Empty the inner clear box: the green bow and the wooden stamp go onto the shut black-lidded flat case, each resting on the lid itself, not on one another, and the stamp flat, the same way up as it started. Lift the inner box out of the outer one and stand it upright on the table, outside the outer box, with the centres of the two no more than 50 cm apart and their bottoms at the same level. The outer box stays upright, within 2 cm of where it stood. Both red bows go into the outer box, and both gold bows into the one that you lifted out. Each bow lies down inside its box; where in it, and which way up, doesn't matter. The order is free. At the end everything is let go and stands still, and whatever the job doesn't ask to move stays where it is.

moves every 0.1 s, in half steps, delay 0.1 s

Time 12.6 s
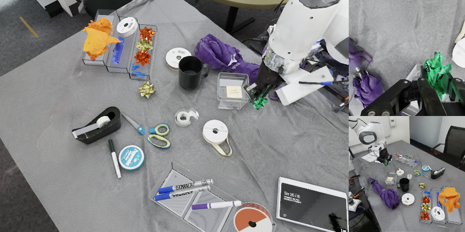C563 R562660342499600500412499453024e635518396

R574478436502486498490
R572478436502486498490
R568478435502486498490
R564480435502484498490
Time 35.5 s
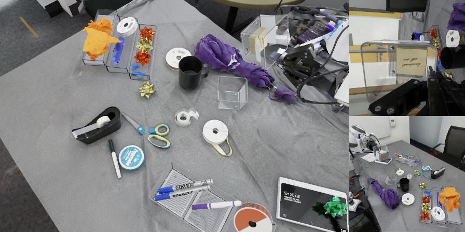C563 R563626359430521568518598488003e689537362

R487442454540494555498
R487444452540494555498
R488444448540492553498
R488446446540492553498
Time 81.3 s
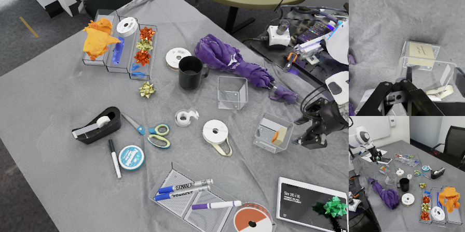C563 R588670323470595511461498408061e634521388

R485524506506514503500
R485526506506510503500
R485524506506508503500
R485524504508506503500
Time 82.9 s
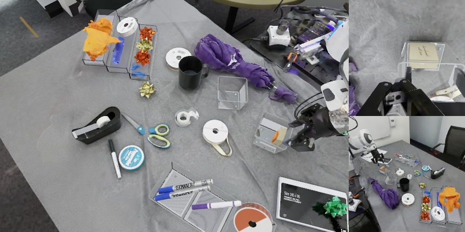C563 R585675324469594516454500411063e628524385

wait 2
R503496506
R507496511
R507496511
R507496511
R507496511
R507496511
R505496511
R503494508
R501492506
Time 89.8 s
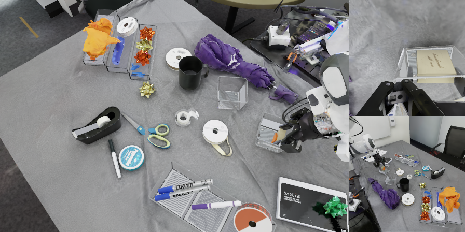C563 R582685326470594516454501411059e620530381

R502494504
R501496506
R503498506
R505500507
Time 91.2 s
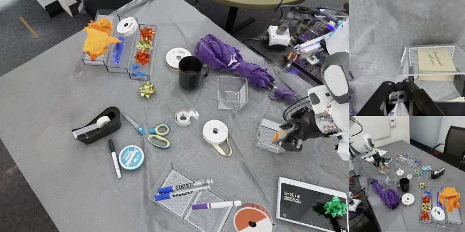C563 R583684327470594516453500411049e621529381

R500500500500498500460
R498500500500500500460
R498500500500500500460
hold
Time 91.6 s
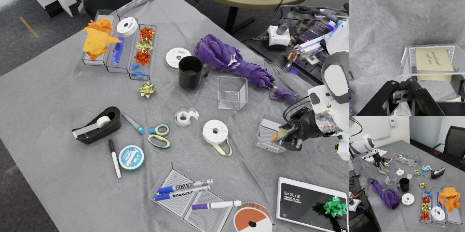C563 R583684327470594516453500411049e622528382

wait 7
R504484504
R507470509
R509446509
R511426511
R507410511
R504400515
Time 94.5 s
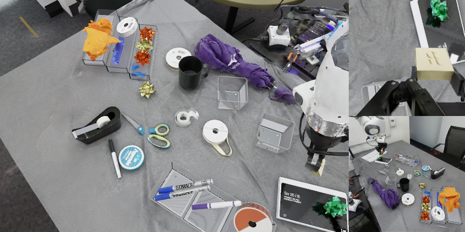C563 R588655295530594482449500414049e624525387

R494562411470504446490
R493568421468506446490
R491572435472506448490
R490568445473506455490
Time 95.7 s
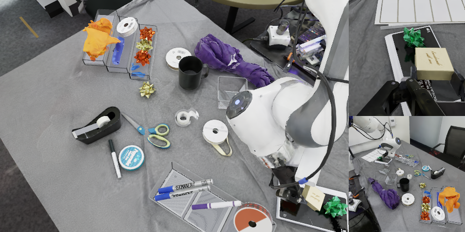C563 R589674280563566460446500416049e595552384

R492522481490504483490
R492518483492504485490
R492512485493504487490
R491508487495502489490
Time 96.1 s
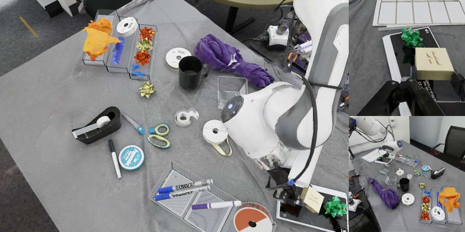C563 R589676279566562458446500416049e593556384

R491504489497502492490
R491502491497502492490
R493504493499502494490
R494504495499502494490
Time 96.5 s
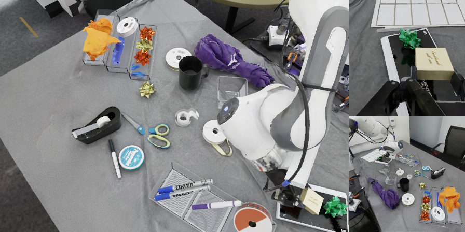C563 R588676278567560457446500416049e591558384

R498504498
hold
hold
hold
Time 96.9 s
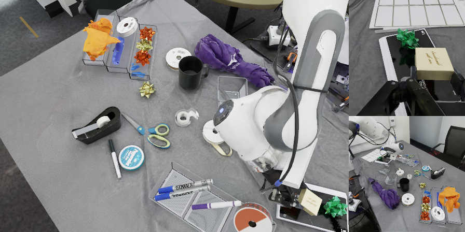C563 R588677277568558456445500416049e590560384

hold
hold
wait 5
R502512504502512502490
R501526506502524502490
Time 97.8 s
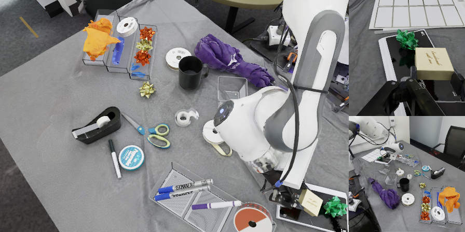C563 R588677277568558455445500417049e590560384

R501526508502524502490
R507532513502522502490
R507530513502518504490
R507528511499518506490
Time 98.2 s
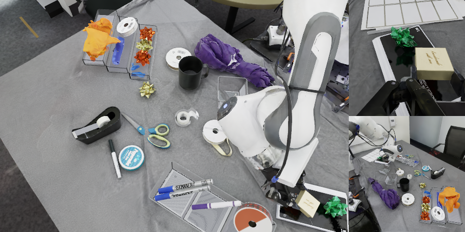C563 R587681277563558449436503424049e590560385

R507522509497512506490
R507520509497508506490
R505520507497504506490
R504522504497502506490
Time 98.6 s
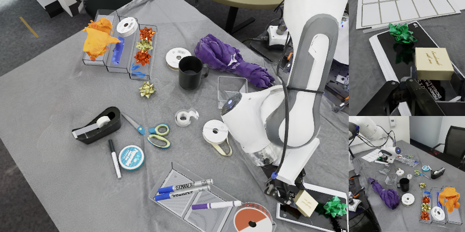C563 R588683278561559446432503427049e589560386

R504526504497502506490
R504528504495502506490
R504526502495500506490
R504522502
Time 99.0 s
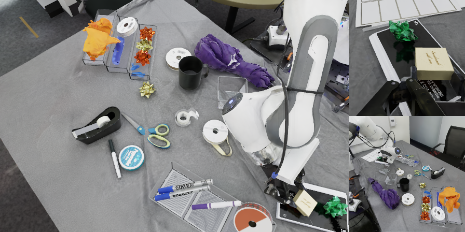C563 R588685279560559446432503427049e589560386

R502518502
R500516502
R498516502
R498516502
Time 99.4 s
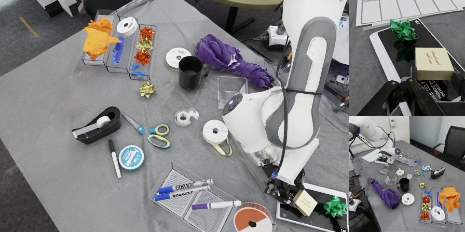C563 R588685279560559446432502427049e589561386

R500514502
R502510502
R502504500500502500519
R502500500500502500519
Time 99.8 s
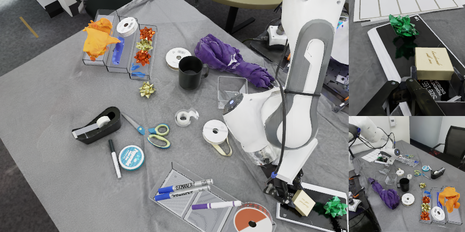C563 R588687279559559445432500427049e588562386

R502500500500500500519
R502498500500500500513
hold
R500496498
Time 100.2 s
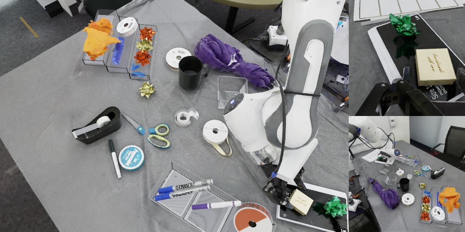C563 R588687279559559445432500427068e588562386

hold
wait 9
R503484506
R507468513
R507442513
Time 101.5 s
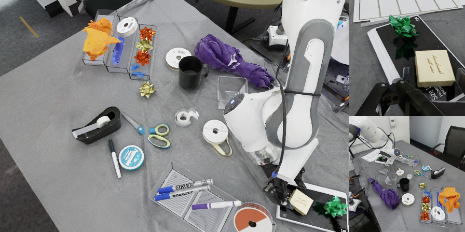C563 R589686279559559445431500427068e589561387

R504420515
R502402514
R502390514
R496392522510494503500
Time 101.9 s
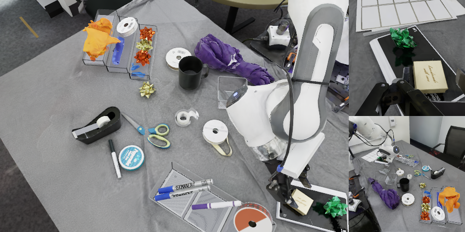C563 R588676279558558443431498428068e592554389

R487396529515490508500
R470420551517488510500
R458444572519486512500
R448468589517488510500
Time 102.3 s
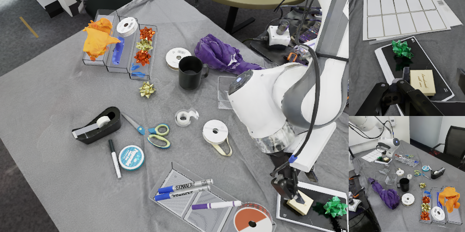C563 R584663282557563448434498425068e597545391

R443484596515488508500
R443490596515488508500
R443492592513488508500
R442490588513488510500
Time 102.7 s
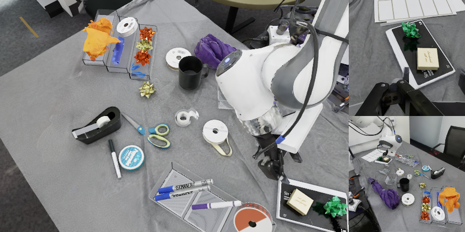C563 R575663295556569454437500422068e600541394

R440488584511486511500
R438486584511484511500
R436486583509484511500
R436486583509484511500
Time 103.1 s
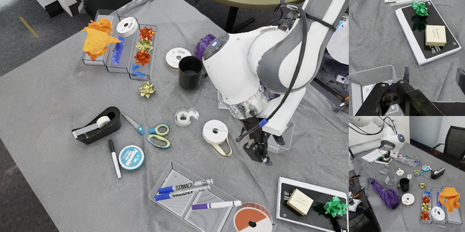C563 R567663307554574460440500420068e601539396

R436488583509484511500
R436488583509484511500
R436488583509484511500
R436486583509484509500
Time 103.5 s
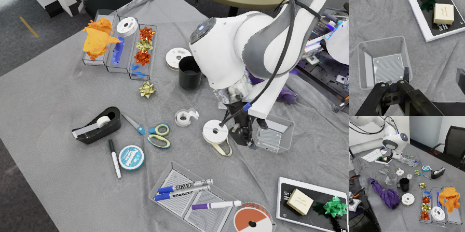C563 R557663318551579465444499417068e601539398

R436486583509484509500
R434486583509484511500
R434488583509484511500
R436488585509484511500
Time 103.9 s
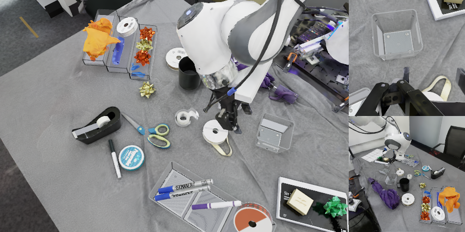C563 R548663330548583470448499414068e601539400

R436488585509484511500
R436486585509484511500
R436486585509484509500
R436486585509484509500
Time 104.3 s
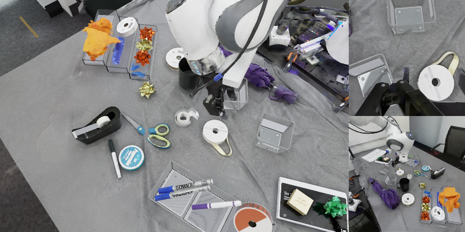C563 R539664342543587475453499412068e600539402

R434488583509484509500
R434490583509484511500
R432492583509486511500
R432494583509486509496
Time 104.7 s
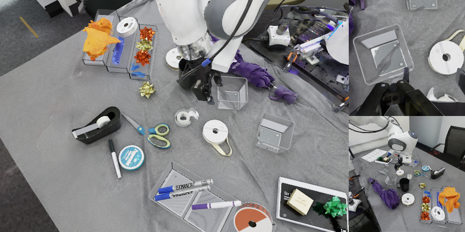C563 R530663354538590481457499410068e600539404

R432496583509486509500
R430498583507484509500
R431500581507484509500
R431502581507484509500
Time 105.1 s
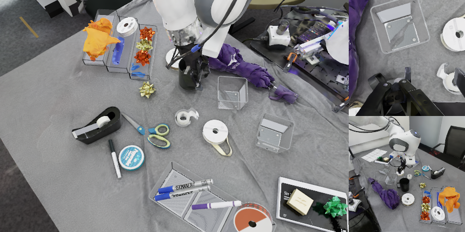C563 R521662366533593485461499408064e599540406

R428502582507484509500
R426502582507486509500
R426502582507486511500
R424504582507486511500
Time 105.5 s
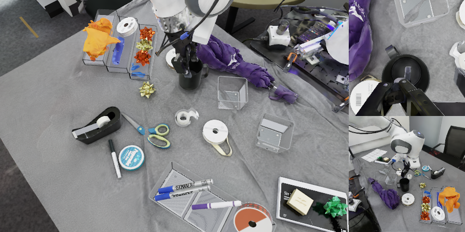C563 R512662377528595489466499406064e597542408

R425504580507484511500
R421506580507486513500
R421506580507486513500
R418506581507486513500
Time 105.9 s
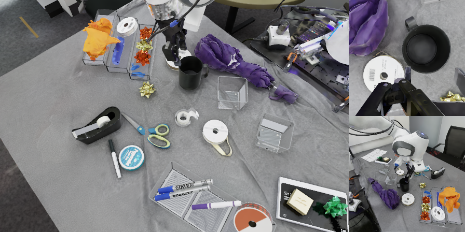C563 R504662389523597492471499404064e595544411

R418506581507486513500
R416506583506486515500
R416508583506484515500
R416508583506484515500
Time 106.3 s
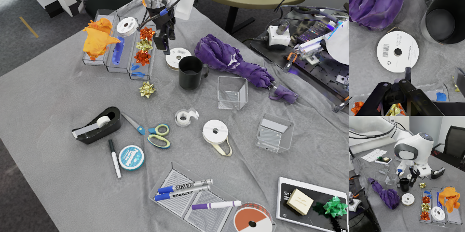C563 R494662401517598494475499403064e593548413

R416508581507486513500
R416508581507486513500
R418508581507488511500
R435508559507490509500
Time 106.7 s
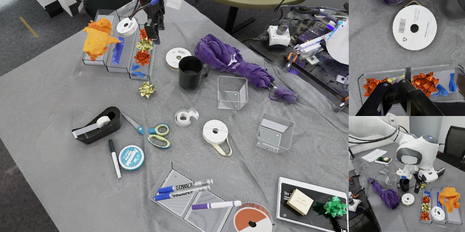C563 R485662412511599496480499402064e590552416

R440512554507490509500
R444512548507490509500
R444512548505490509500
R451510541505490507500
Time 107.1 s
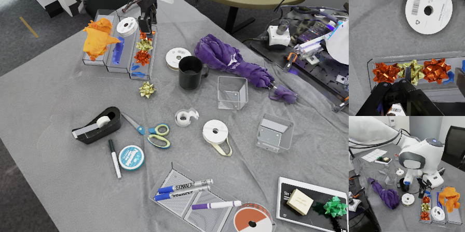C563 R479663419507600497482499402064e588556418

R458516535505490507500
R465520528505490509500
R469524523507490509500
R473522521507492507500
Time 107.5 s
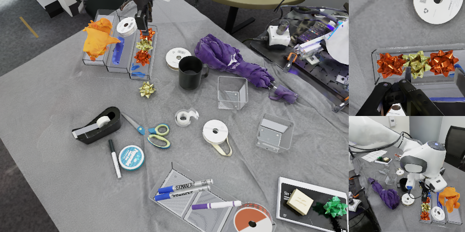C563 R476665422504600497485498401064e586559420

R478520520507492507500
R480520520506492505500
R479518522506490505500
R482516520506492505500
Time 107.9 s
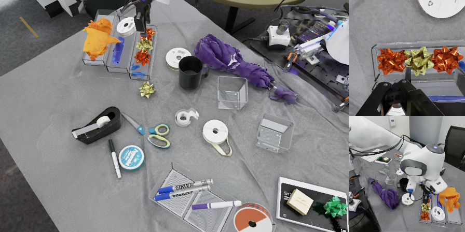C563 R474668423502600498486498401064e586560420

R484510516506494505500
R487506513506494503500
R489504511506494503500
R489504511506494501500
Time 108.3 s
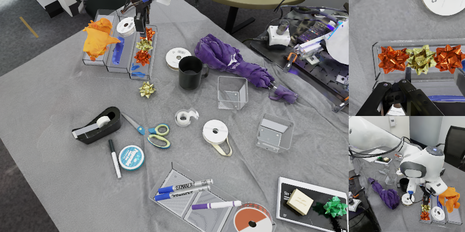C563 R474669424501600498487498401064e586561420

R491504511506494501500
R491504509504496500500
R491502505
R492500503
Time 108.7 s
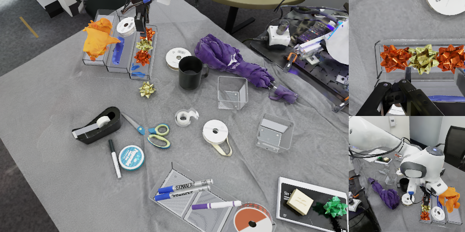C563 R473669425500600500489500401064e585561420

R494500501
R496500500
hold
hold
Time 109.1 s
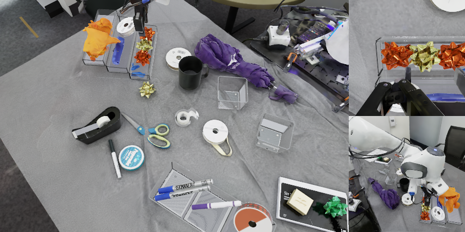C563 R472669426500600500489500401064e585562420

hold
R504498498
R504498500
R504498500
R504498498
R504498498
R504498498
R502518502500498500500
R498536504
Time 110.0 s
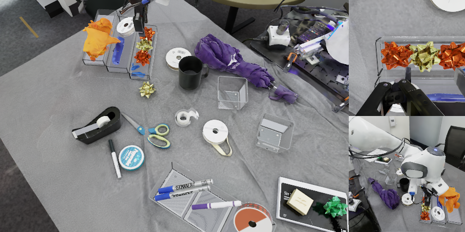C563 R472670426500600500489500401064e585563420

R495556508500494500500
R491572509500492500500
R485576508500494502500
R483574506502496504500
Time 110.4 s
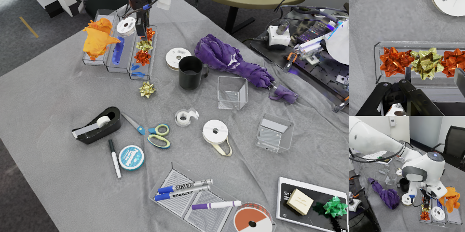C563 R474678426503600500491500400064e583566420

R481554504501498506500
R481532504501498506500
R482512502501498506500
R482502502501498506500
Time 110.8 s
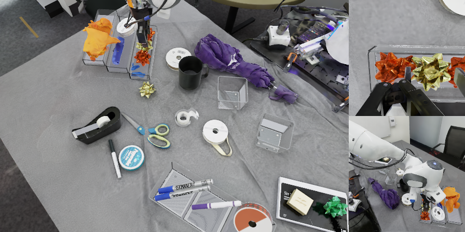C563 R473684427503600500491500400064e582571421

R484500502501498506500
R488502503501498506500
R492504503
R496506502
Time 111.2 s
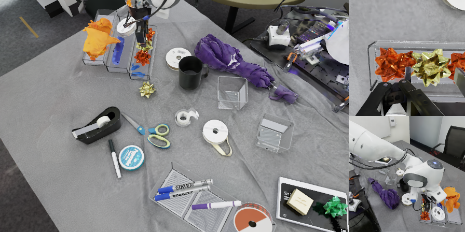C563 R471684427501600500492501400064e581571420

R500504502
R500516500
R498524500
R498528500
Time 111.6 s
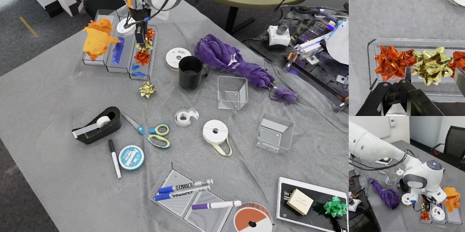C563 R471686427500600501492501400064e581572421

R496522500
R496518500
R496516500
R498516500
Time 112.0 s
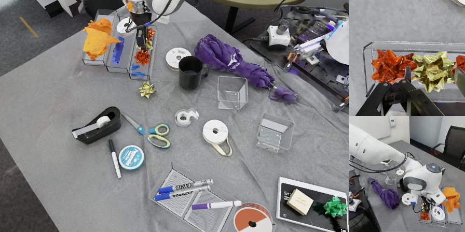C563 R471689427500600501492501400064e581574420

R498516502
R500518502
R498514502
R498510500500500500460
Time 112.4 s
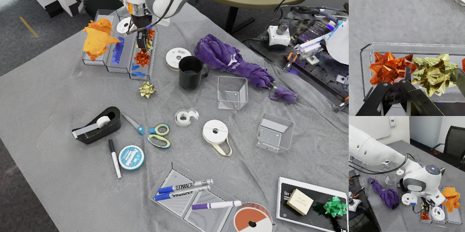C563 R472692427500600501492501400064e580576420

R498506500500500500460
R498504500500500500460
R498502500500500500460
R498502500500500500460
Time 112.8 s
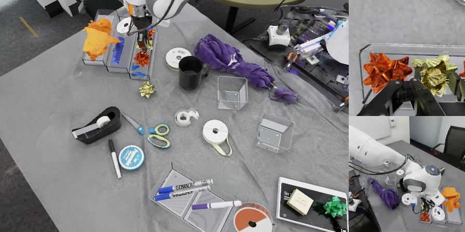C563 R472692427500600501493501400033e580576420

R498500500500500500468
R498500500500500500467
R498498500500500500467
hold
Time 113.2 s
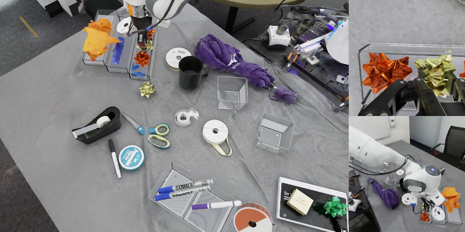C563 R471693427500600501493501400033e580576420

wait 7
R510484501
R516468500
R516442500
R518420498
R525400497
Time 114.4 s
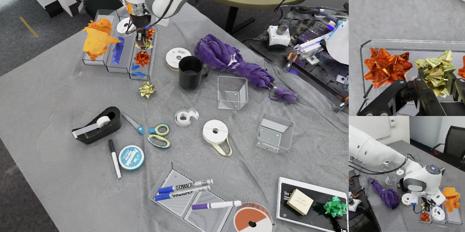C563 R470688427498600501493501400032e581574420

R531390495
R538388488499498494490
R540390482497496494490
R550398471497492494490
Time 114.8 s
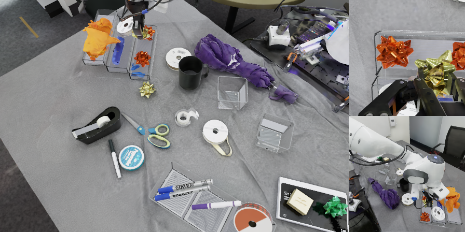C563 R469674427498600502493502400032e583566420

R559404462496490496490
R575424446496490496490
R590440436496490496490
R605458429496490496490
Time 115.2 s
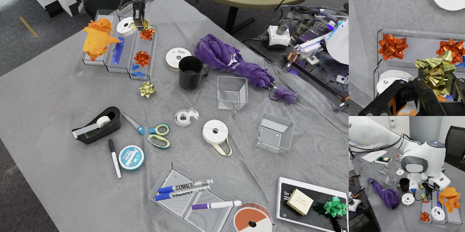C563 R473662422498600502498502400032e587557418

R609470428496490496490
R611480428496492498490
R611486428496492500490
R611490430498494502490
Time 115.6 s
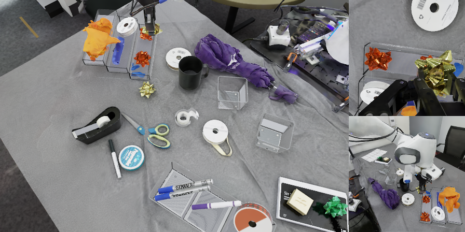C563 R483660412501600502504502400032e593547415

R611490430498494502490
R611490430498496502490
R611488430498496502490
R609488430498496502490
